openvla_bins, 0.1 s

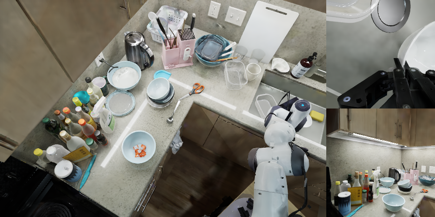R 857 89 1369, 40 30 86, 84 -49 -22, 5. Camera 1331, 0 -46 -89

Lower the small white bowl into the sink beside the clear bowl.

128 129 129 129 128 128 1
